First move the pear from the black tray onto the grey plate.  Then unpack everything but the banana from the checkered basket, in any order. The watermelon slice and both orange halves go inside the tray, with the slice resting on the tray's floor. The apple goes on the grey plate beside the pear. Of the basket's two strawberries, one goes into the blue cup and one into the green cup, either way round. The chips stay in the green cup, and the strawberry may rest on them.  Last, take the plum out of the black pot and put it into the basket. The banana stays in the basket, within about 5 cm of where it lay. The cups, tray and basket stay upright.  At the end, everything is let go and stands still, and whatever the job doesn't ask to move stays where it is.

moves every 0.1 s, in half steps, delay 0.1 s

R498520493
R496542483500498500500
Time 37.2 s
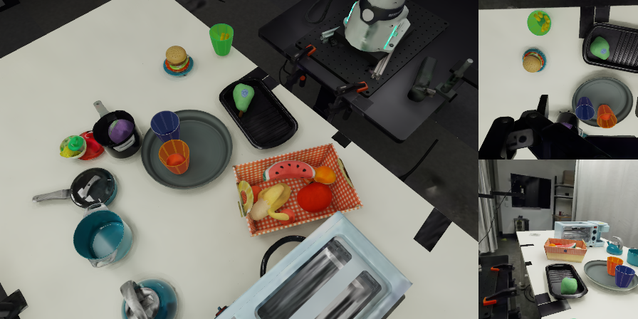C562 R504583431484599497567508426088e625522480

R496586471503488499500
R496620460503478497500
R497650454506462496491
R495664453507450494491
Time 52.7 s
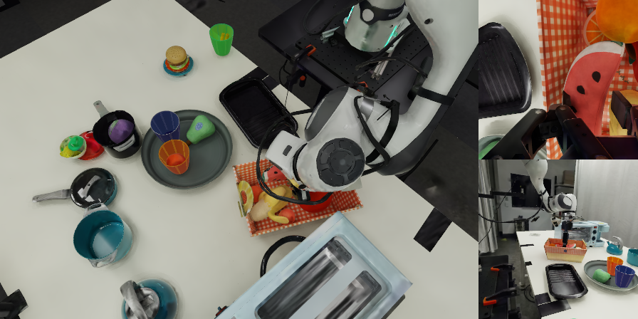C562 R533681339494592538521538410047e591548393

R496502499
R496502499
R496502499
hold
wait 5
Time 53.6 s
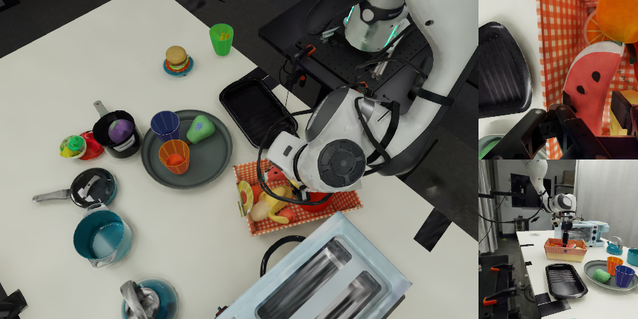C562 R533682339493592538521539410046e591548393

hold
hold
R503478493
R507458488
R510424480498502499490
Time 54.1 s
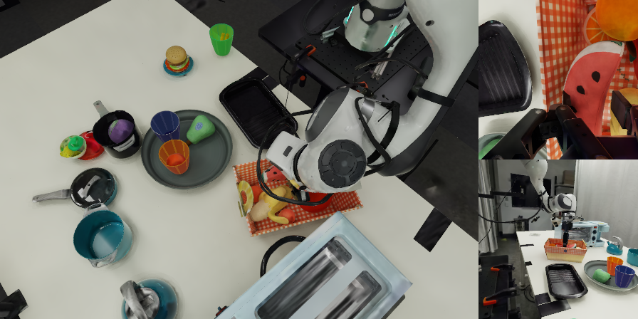C562 R532681338492592538520539410046e592548393

R515394478499504497490
R512386507494516500490
R507388537488526504490
R499416590479546509490
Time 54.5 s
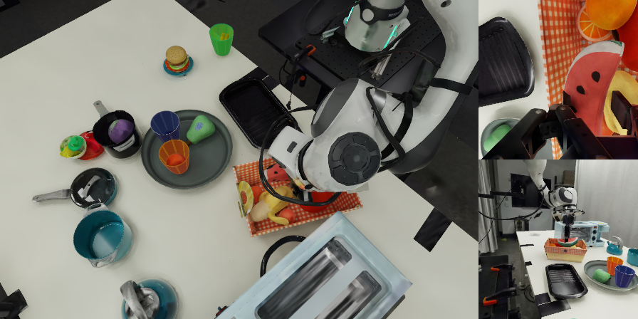C562 R531670334490593536516537408046e592544396

R497444634470564512490
R500478659461576513490
R508500673457582511490
R518522673454584508490
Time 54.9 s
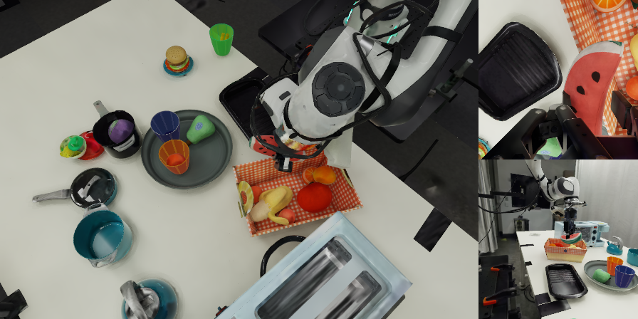C562 R523663348489596526482524404046e592533408

R526534665451586504490
R529552651451586500490
R529564640450588496490
R524578615455578493490
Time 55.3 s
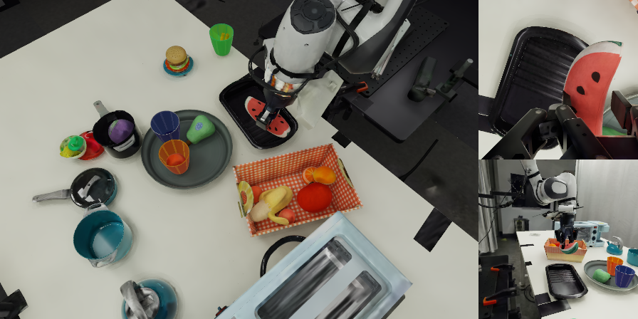C562 R520668369489599511446503416046e589524422

R515586594464566494490
R509584564476542495490
R503582542486526497490
R503570525494512500490
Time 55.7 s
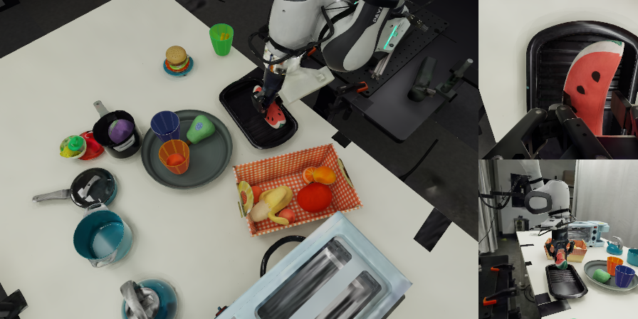C562 R522682385493599493418490444046e583526422

R502556511
R500534500
R498516495
R498504495
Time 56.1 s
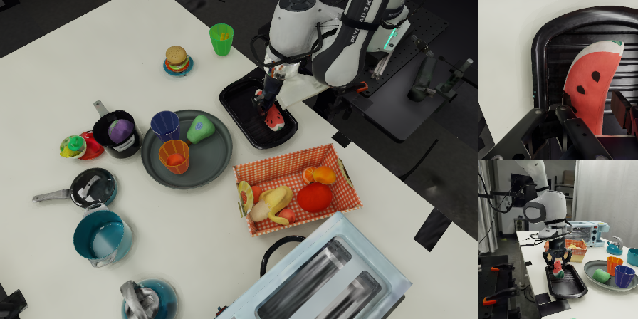C562 R523690388493599493416490447046e577530417

R498498495
R499496497
hold
hold
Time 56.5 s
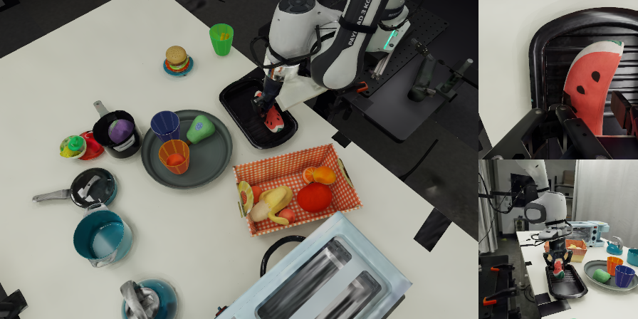C562 R523691387493599492416489447046e576531417

hold
R501496498498498499524
R503496499498500499524
R503496499500500500524
